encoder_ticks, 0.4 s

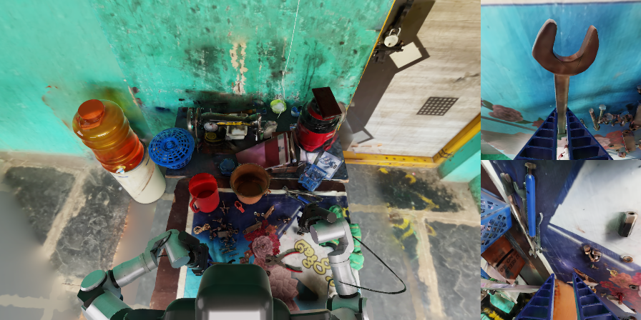R joints -18 -37 -3 -108 -42 79 33, 453 -293 94, 50 11 -86, -82 36 -44, 24. L joints -33 53 -46 -120 64 74 -57, 261 95 33, -2 -31 -95, 100 -6 -1, 13. Camera 33 -45 1310, 50 1 -87, -1 -100 -1
1849,1624,2009,815,1566,2949,2424,24,1667,2656,1524,688,2776,2887,1401,13

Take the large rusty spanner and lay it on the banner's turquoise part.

1819,1609,1998,888,1542,2937,2391,24,1678,2651,1515,704,2766,2871,1415,0
